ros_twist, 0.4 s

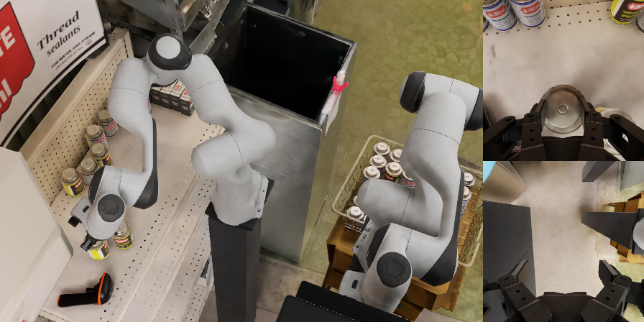R -331 -242 309, 1 1 -100, 100 -1 1, 85. L -321 577 123, 6 40 -92, 99 -13 0, 40. Camera -913 -152 1762, 52 21 -83, 38 -92 0

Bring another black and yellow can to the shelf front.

right_twist: {linear: {x: 0.000, y: 0.000, z: 0.000}, angular: {x: 0.00, y: 0.00, z: 0.00}}
right_gripper: {position: 0.085}
left_twist: {linear: {x: -0.001, y: -0.066, z: -0.018}, angular: {x: -0.02, y: 0.00, z: -0.04}}
left_gripper: {position: 0.026}
